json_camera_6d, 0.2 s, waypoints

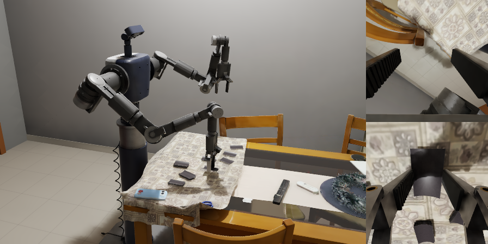R 148 241 1762, 0 94 34, -43 31 -85, 44. L 252 -192 2162, -5 94 35, -89 12 -45, 75. Camera 869, 0 -94 -34
{"right": {"position": [0.148, 0.241, 1.762], "rotation": [0.902, 0.148, -0.405, -0.431, 0.305, -0.849], "gripper": 0.044}, "left": {"position": [0.252, -0.192, 2.162], "rotation": [0.461, 0.331, -0.823, -0.886, 0.117, -0.449], "gripper": 0.075}}

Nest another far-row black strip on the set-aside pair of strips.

{"right": {"position": [0.136, 0.198, 1.877], "rotation": [0.933, 0.126, -0.339, -0.361, 0.323, -0.875], "gripper": 0.042}, "left": {"position": [0.252, -0.192, 2.162], "rotation": [0.461, 0.331, -0.823, -0.886, 0.117, -0.448], "gripper": 0.075}}
